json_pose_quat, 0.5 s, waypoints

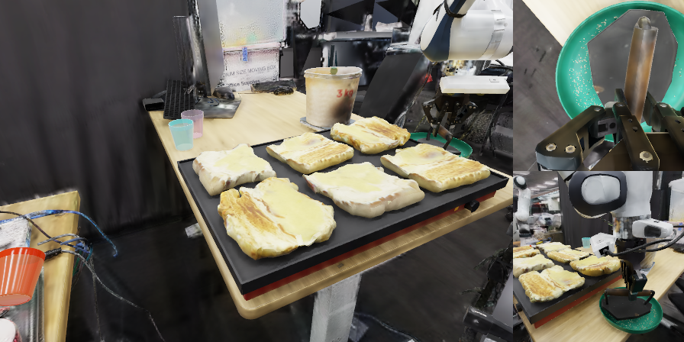R 451 -387 62, 3 -8 -100, 82 58 -2, 22. Camera 205 528 382, 66 -57 -48, -66 -75 -2
{"arm": {"position": [0.451, -0.387, 0.062], "rotation": [0.032, 0.459, 0.887, -0.028], "gripper": 0.022}}

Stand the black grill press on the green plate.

{"arm": {"position": [0.446, -0.387, 0.050], "rotation": [0.029, 0.461, 0.886, -0.032], "gripper": 0.000}}
